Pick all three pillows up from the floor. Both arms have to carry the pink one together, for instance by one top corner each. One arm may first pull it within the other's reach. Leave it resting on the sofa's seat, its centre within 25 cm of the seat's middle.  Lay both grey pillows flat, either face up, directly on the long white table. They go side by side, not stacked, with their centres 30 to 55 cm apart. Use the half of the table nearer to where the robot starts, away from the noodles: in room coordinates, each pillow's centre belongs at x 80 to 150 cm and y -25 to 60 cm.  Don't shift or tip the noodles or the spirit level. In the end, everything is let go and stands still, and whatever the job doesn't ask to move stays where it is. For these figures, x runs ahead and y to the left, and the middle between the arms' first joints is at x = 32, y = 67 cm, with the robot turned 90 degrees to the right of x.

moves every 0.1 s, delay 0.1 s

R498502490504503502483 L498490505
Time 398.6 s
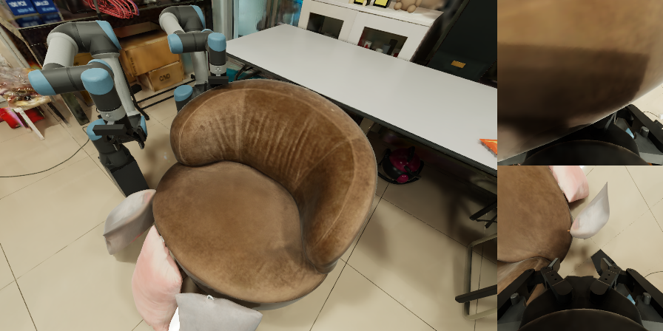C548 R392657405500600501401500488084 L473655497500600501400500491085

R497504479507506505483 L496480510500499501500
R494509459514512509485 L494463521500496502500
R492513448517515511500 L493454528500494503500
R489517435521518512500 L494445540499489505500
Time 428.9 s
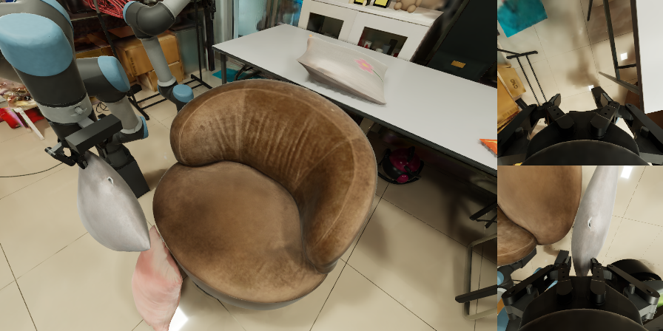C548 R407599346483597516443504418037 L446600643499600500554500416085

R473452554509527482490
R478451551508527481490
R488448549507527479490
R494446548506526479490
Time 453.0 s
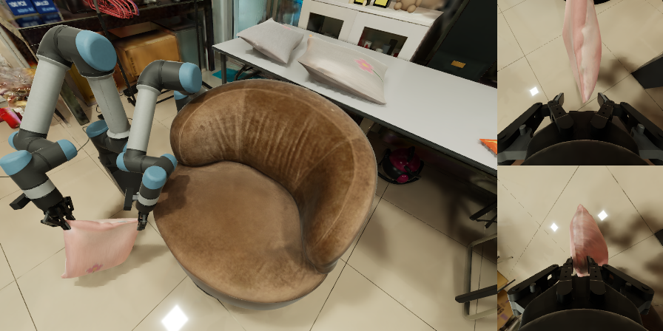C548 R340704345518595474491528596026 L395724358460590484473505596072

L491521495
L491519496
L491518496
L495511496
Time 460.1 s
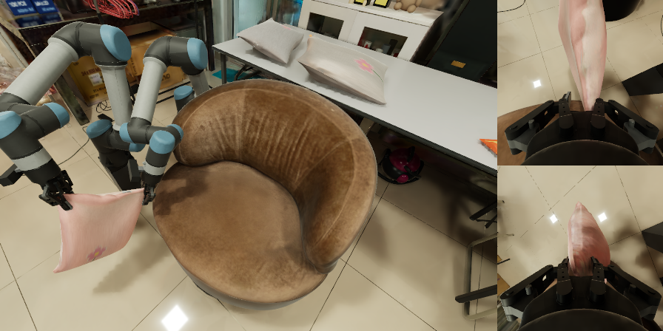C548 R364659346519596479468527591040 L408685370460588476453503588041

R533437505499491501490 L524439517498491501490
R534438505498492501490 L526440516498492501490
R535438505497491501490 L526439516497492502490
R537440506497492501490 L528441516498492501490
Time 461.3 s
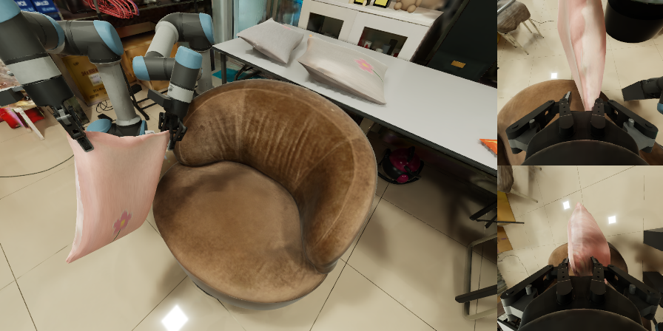C548 R410596353527593477440536572039 L444626388472585455426511566039

R563472513498489496490 L554468524497488496490
R567485514498488495490 L558478527497488495490
R569491515499488494490 L560485528498488495490
R569502516499488493490 L561494529499488493490
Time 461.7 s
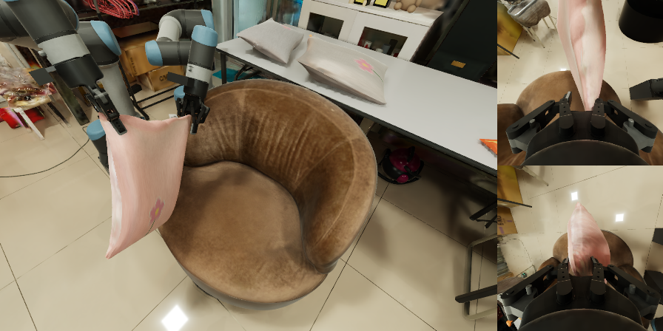C548 R431591357535591478433540563039 L462619396483585450419516556039

R569505517500489492490 L561497529499488492490
R569511518500489492490 L560501529499489491464
R569513518500489491490 L560503529499489491466
R567517517500488490490 L558506528499489490466
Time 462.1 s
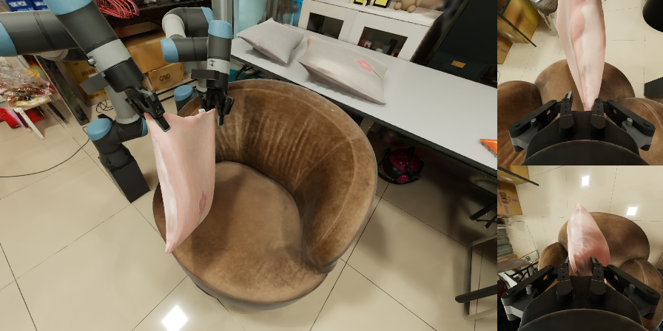C548 R458594364548586484430549552038 L486620408501586448413526542033

R566520517500489490490 L557508527499489490467
R561523516500490491490 L552512525499490491490
R556524515500491492490 L548515523499491492490
R548524513500492494490 L540517519499492494490
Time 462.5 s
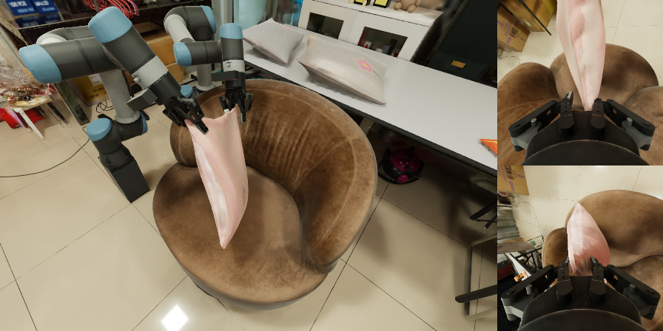C548 R477601368558581489430556544038 L502624415515585449412535533028

R543524512500493495490 L535516516499493494472
R536524512500494497490 L528516512499494496484
R532524511500494497490 L524517510499496497500
R525520509500496498490 L519515506499497498500
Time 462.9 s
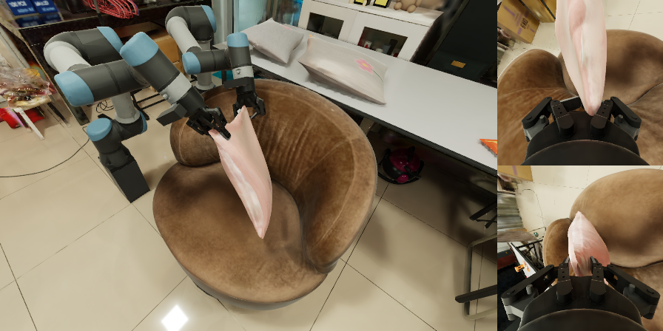C548 R490608371563577493430560538038 L513631421523583450412540526000

R521517508501497498490 L516513505499498498500
R512510506 L508507502
R506506505 L503504501
R502502504
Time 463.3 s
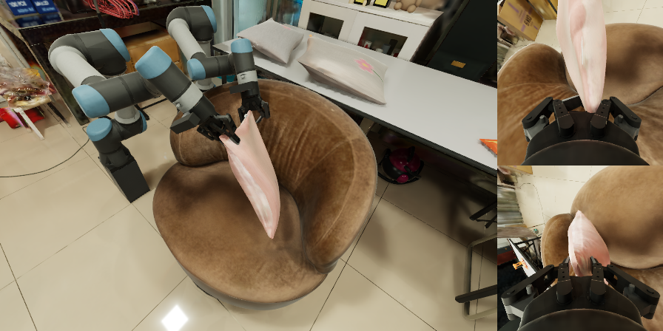C548 R495613372564576494430561537038 L517634422526583450412542524000

R502501504
R502500504
R502500504
R502500504
R502500504
R502501504 L500501500
R502502504 L500502500
R502503504 L500503499
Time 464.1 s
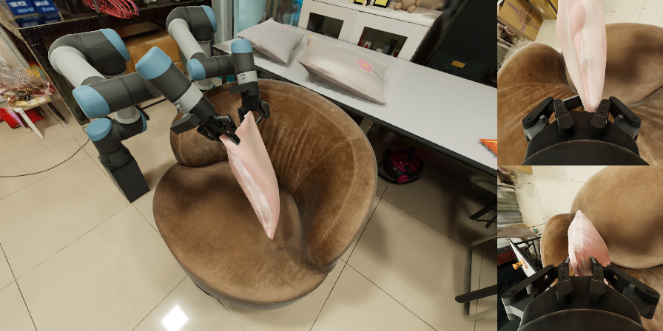C548 R495613372564577494430561537038 L517635422526583450412542524000

R502503504 L500503499
R502503504 L500503499
R502503504 L499503500
R502503504 L499503499
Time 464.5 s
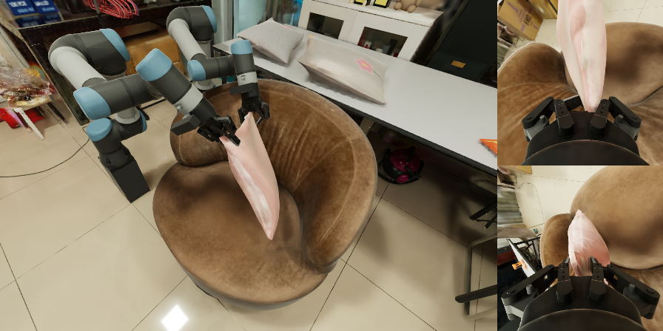C548 R495614372564577494430561537038 L518635422526583450412542524000

R502503504 L500503499
R502503504 L500502499
R502502504
R502502504 L499502500
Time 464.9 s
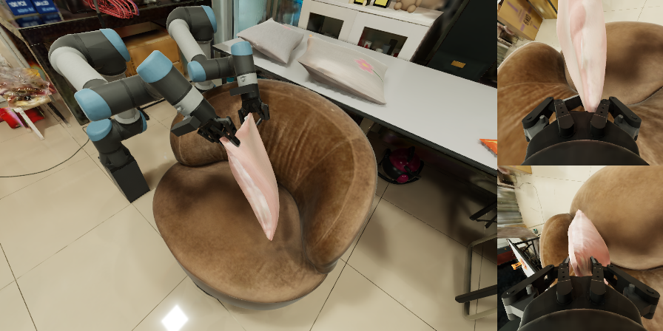C548 R495615372564577494430561537038 L518636422526583450412542524000

R502502504 L499502499
R502503504 L499503499
R501503504 L499502499
R501504504 L499503499
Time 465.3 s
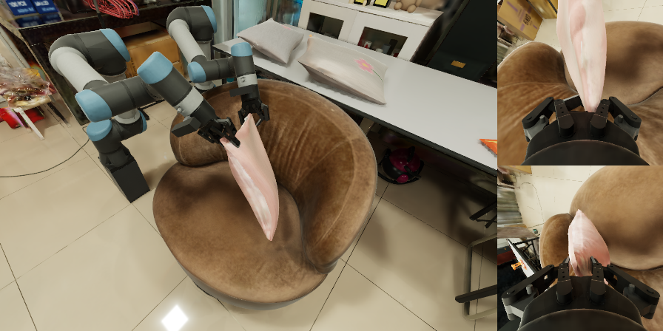C548 R495616372564577494430561537037 L518637422526583450412542524000

R501503504 L499503499
R502503503 L499502499
R502501503
R501502503 L499501499
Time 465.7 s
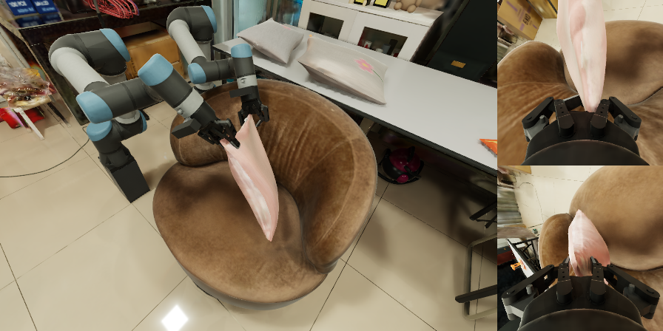C548 R495617372564577494430561537037 L518638422526583450412542524000

R501502504 L499502499
R501503504 L499503499
R501502504 L500502499
R501502504 L500503499
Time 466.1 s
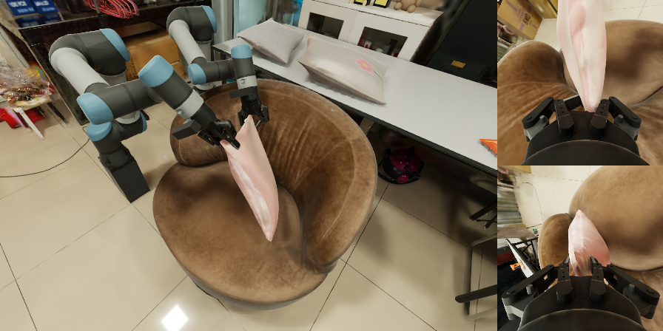C548 R495618372564577495430561537037 L518639422526583450412541524000

R501502504 L500503499
R501502504 L499503499
R501501504 L499501499
R501501504 L499501499
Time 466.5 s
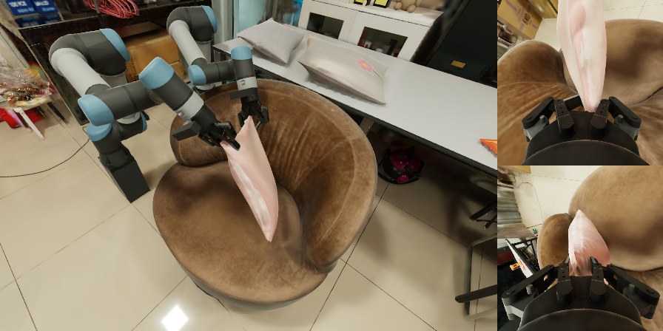C548 R495619372564577495430561537037 L518640422526583450412542524000

R501501503 L499502498
R501502503 L499502498
R501502504 L499502498
R501503504 L499503499
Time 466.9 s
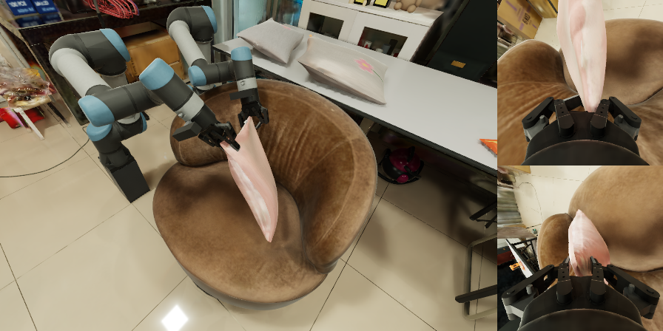C548 R495619372564577494430561537037 L518641422526583450412542524000

R501503504 L499503499
R501502504 L499503499
R501501504 L499501499
R501501504 L499502498
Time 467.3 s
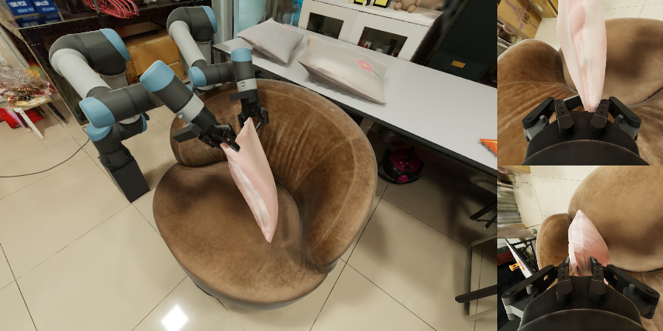C548 R495620372564577495430561537037 L518642422526583450412542524000

R501501504 L499502498
R501502504 L500503498
R501502504 L499502499
R501502504 L499502499
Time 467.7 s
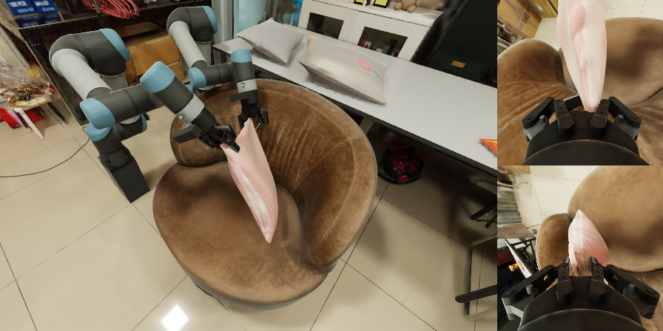C548 R495621372564577494430561537037 L518643422526583450412541524000

R501502504 L499502499
R501502504 L499502499
R501501504 L499501499
R501501504 L499501499
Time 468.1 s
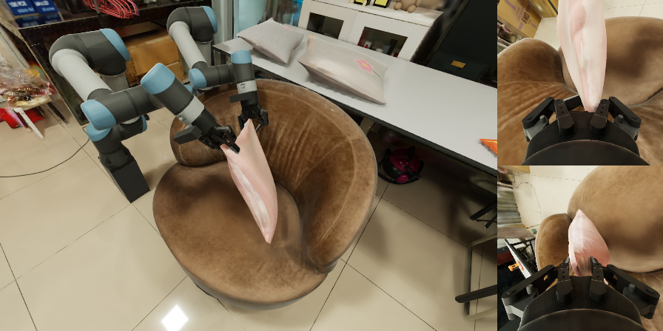C548 R495622372564577495430561537037 L518644422526583450412541524000

R501501503 L499502499
R501502503 L499502499
R501502504 L499503498
R501503503 L499503498
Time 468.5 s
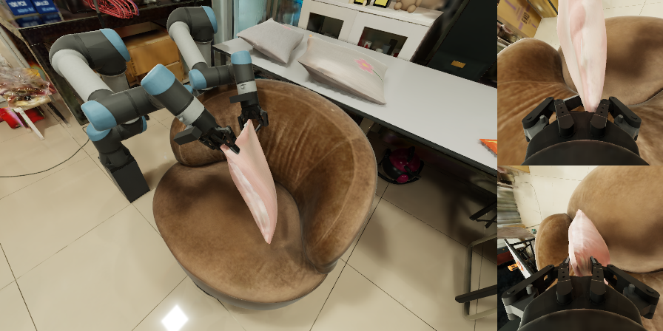C548 R495623372564577495430561537037 L518644422526583450412542524000

R501503503 L499503498
R501503503 L499502499
R501502504 L499502499
R501501504
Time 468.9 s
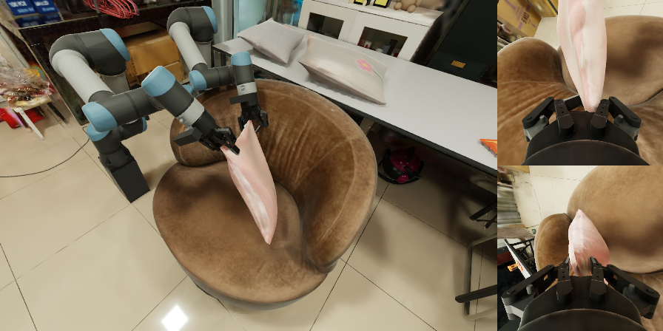C548 R495624372564577494430561537037 L518645422526583450412542524000

R501500503
R501500503
R501500503
R501500503
R501499503
R501499503
R501500503
R501501503
R501502503501499501490 L498501498500500501500
R501502503 L498501498
R501502502 L498501498
R501502502 L498500499500500501500
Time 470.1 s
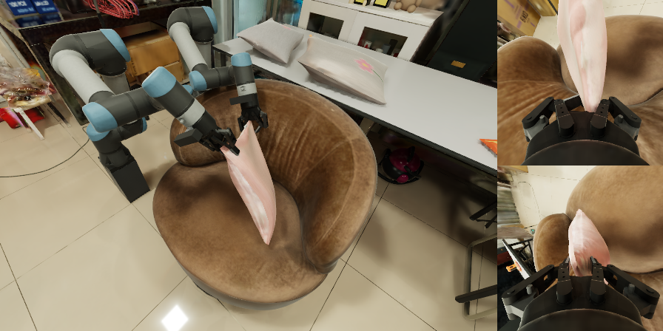C548 R495624372563577495429560537037 L517646422525583451412541524000

R501503502501499501490 L498501498
R501504502 L498501498501500501500
R501504502 L499500498
R501504502502499501490 L498500498
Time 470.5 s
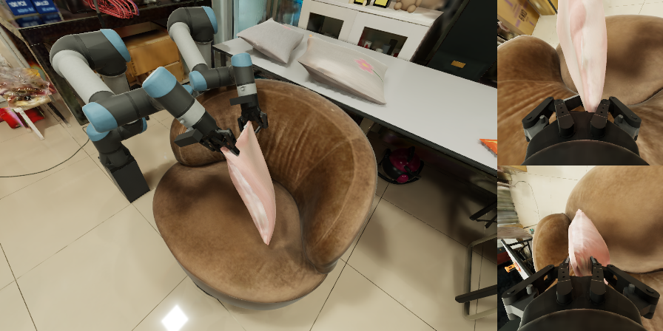C548 R495625372563578495429560537037 L517646422524584452411540524000

R500500500500500500490 L500500500
hold
hold
hold
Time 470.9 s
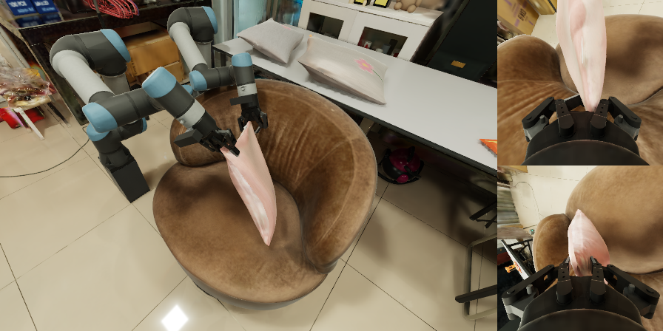C548 R495625372563578495429560537037 L517646422524584451411540524000

hold
hold
L500499500500500500540
L500498500500500500540
L499496500500500500540
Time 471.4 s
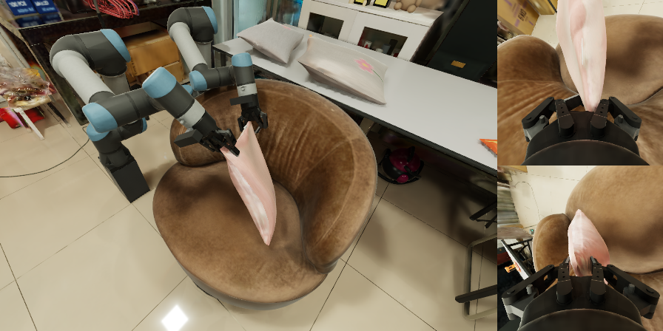C548 R495625372563578495429560537037 L517646422524584452411540524019

L498494501500500500540
L497486504500500500540
L495480507500500500530
L494474509500500500518
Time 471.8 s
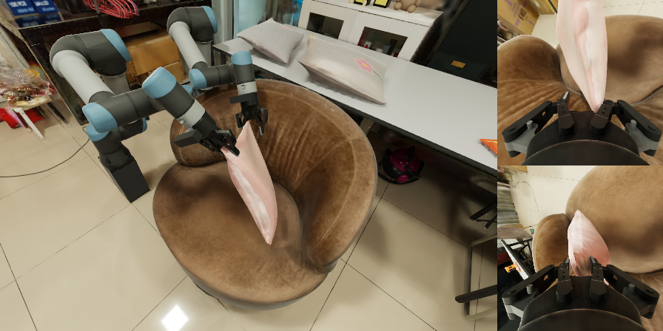C548 R495625372563578495429560537037 L516642424524584452411539524062

L494473510500500500507
L495469511
L494465512
R492506502500501496490 L493457515
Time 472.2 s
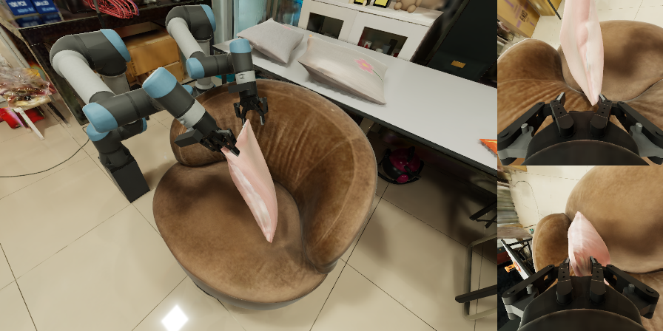C548 R495625373563577496429560537036 L514631428524584452411539524066

R484511504499503492490 L492451517
R472521508498505485490 L493454516
R467525509497506482490 L494461513
R461533510497506480490 L497478508
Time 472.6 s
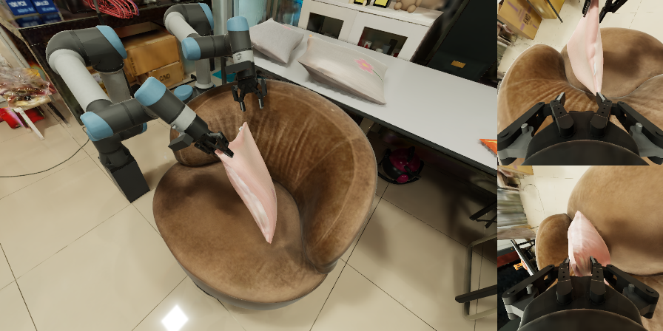C548 R486634376575565490443572539036 L512617432524584452411539524066

R461535509496506480490 L499489504
R461539509496506480490 L501498502
R463540509496506481490 L501498502
R465541508496506482490
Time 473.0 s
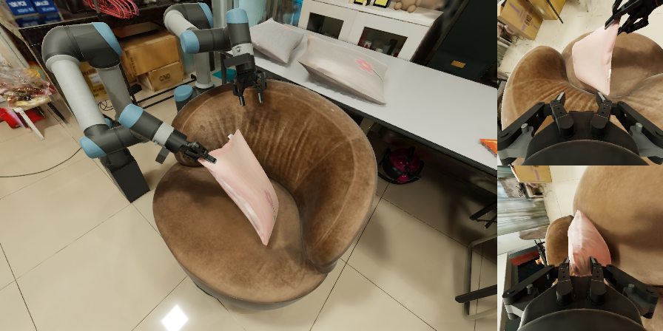C548 R472648380588544482465585539036 L512615433524584452411539524066

R466542508496506483490
R467540507496506483490
R467538507496506483490
R469536506496506485490
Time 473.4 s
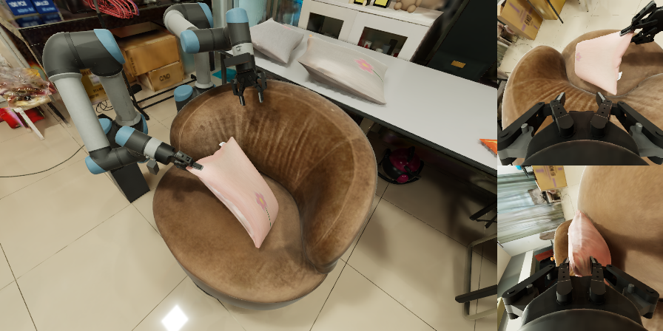C548 R462661383593526475484592537036 L512615433524584452411539524066

R471534506496505486490
R473532505496505487490
R475531505496504488490
R476529505497504489490
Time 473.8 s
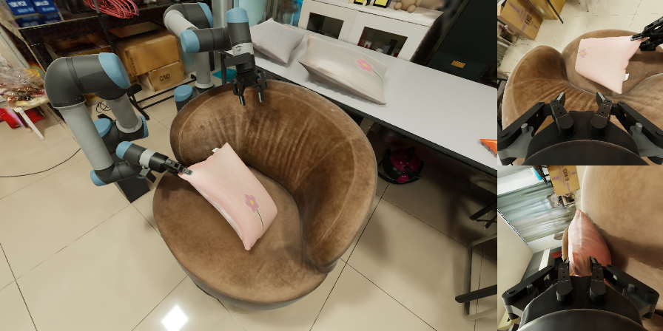C548 R452673386595509469502595532036 L512615433524584452411539524066

R477527504497504489490
R480522503498504490490
R483518502498503492490
R491509501498502496490
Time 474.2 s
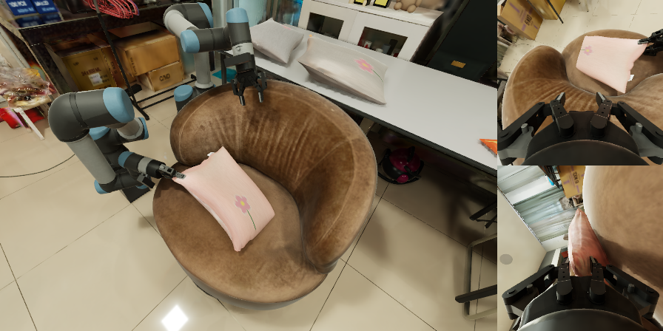C548 R444681388593495465516595529036 L512615433524584452411539524066

R495504499
R499500498
R499500498
R500500498
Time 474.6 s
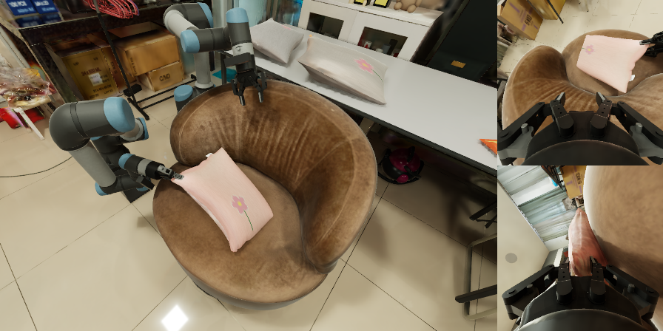C548 R444682388593494464516595528036 L512615433524584452411539524066

R499500498
hold
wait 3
R500502500500500500540
R500504500500500500540
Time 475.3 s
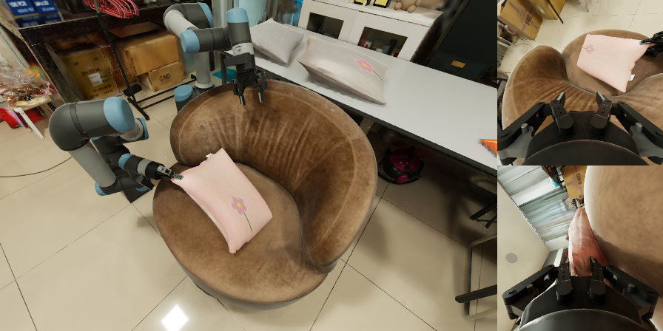C548 R444682388593494464516595528036 L512615433524584452411539524066

R500505500500500500540
R500505500500500500535
R497505500501500500523
R495505501501500500513
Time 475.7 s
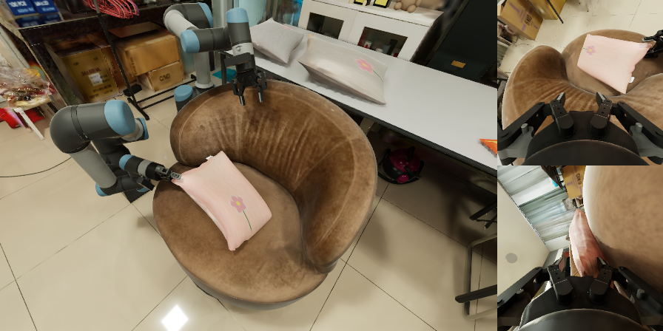C548 R444684388593494464517595527079 L512615433524584452411539524066

R485504505
R478504508
R471502510
R470500509
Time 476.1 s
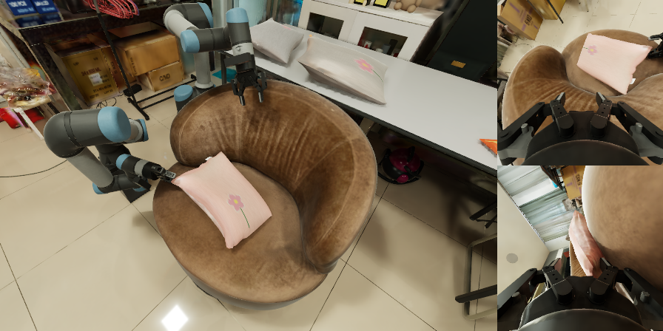C548 R437685390593494464517595528080 L512615433524584452411539524066

R466492511
R463487512
R475489508
R489495503
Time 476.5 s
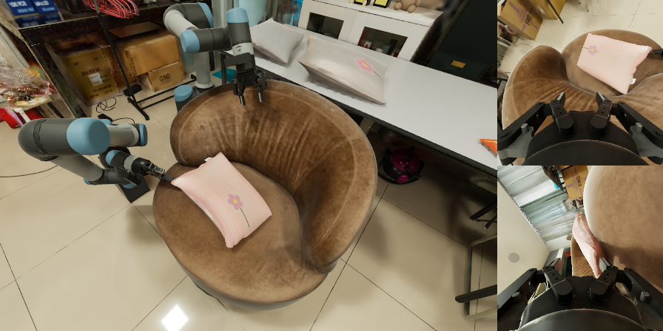C548 R425681394593494464517595528080 L512615433524584452411539524066

hold
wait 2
R498489497
R495478495
R492465491
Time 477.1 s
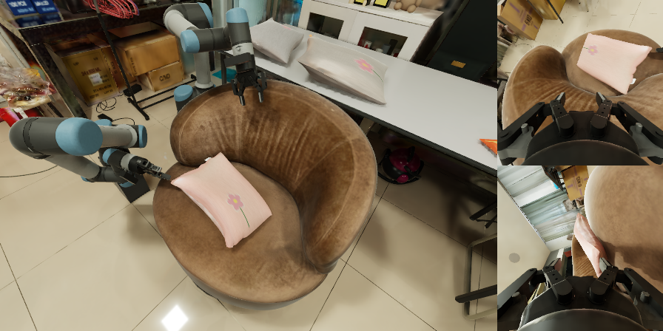C548 R424676393593494464517594528080 L512615433524584452411539524066

R490460490
R491463490
R493471493
R497485496
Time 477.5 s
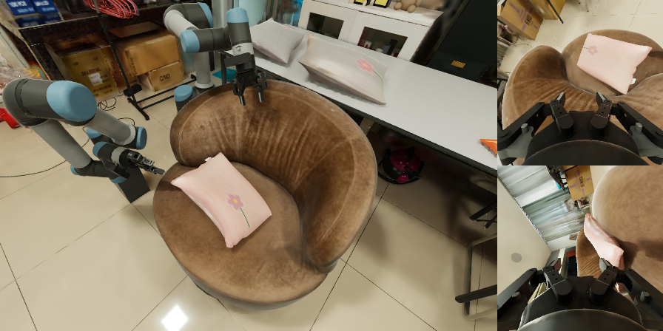C548 R421665390593494464517594528080 L512615433524584452411539524066

R499494498
hold
hold
hold
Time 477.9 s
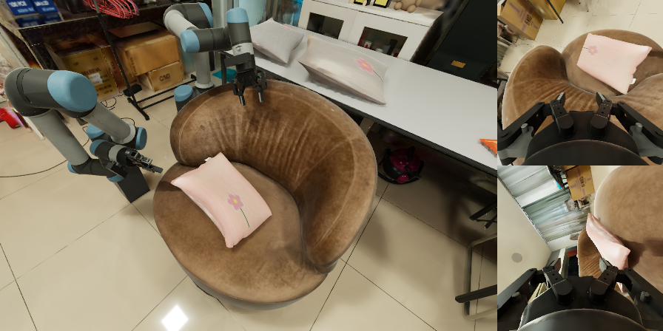C548 R421664389593494464517594528080 L512615433524584452411539524066

hold
hold
hold
hold
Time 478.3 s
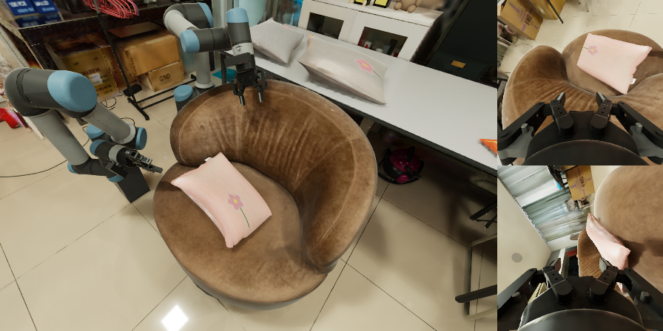C548 R421664389593494464517594528080 L512615433524584452411539524066

hold
hold
hold
hold
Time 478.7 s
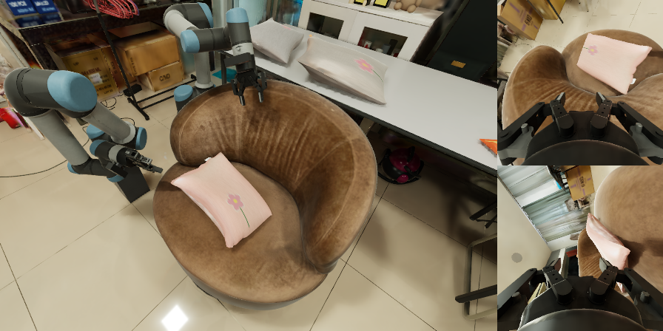C548 R421664389593494464517594528080 L512615433524584452411539524066

hold
hold
